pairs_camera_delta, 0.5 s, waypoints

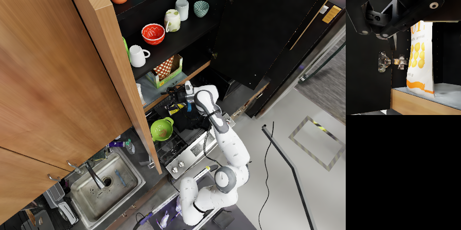R -76 -91 1184, -96 14 24, -3 -91 41, 89. Camera 1817, 0 -44 -90

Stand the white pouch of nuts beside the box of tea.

position x=-44 y=-40 z=-50 rotation rx=-1.7 ry=-1.1 rz=-0.1 grip=-1
